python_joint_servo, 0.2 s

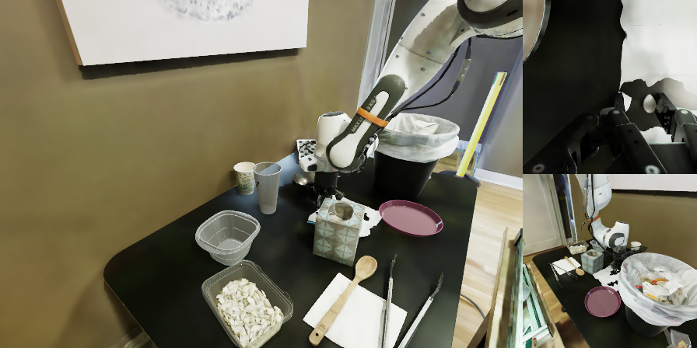R joints -20 43 11 -115 -18 156 -90, 579 -72 12, 0 0 -100, -100 -8 0, 32. Camera 208 603 552, 63 -63 -47, -72 -70 -3
arm.servo_j([-0.351, 0.755, 0.200, -2.001, -0.322, 2.727, -1.571])
arm.gripper.move(0.032)

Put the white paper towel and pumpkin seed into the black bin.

arm.servo_j([-0.349, 0.769, 0.197, -1.989, -0.327, 2.730, -1.570])
arm.gripper.move(0.031)
